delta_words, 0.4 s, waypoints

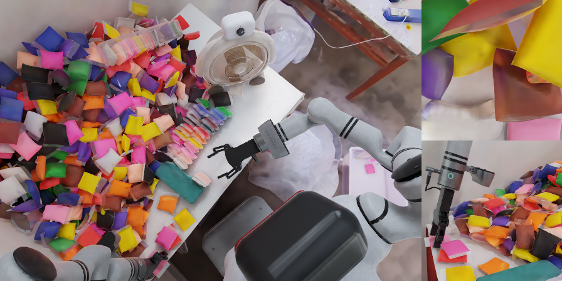R 21 745 122, -85 37 -38, -44 -9 89, 63. L -165 831 -175, 19 97 -15, 64 0 77, 63. Camera 849, 0 97 26, 100 0 0

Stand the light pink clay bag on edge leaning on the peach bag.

R right 23 up 25 away 12 tipnear 12 cw 10 tipleft 17 open 1 L right 1 down 4 tipaway 0 open 1
